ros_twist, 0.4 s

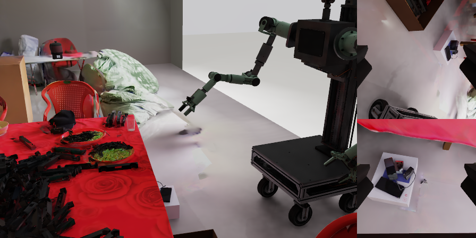R 735 -432 97, 75 0 -66, 1 -100 1, 75. L 445 598 119, 58 -42 -70, 43 -57 70, 75. Base. Camera 1554 1659 874, -33 -88 -34, -93 36 0

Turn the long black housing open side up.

right_twist: {linear: {x: 0.000, y: 0.000, z: 0.000}, angular: {x: 0.00, y: 0.00, z: 0.00}}
right_gripper: {position: 0.075}
left_twist: {linear: {x: 0.000, y: 0.000, z: 0.000}, angular: {x: 0.00, y: 0.00, z: 0.00}}
left_gripper: {position: 0.075}
cmd_vel: {linear: {x: 0.048, y: 0.015}, angular: {z: -0.074}}
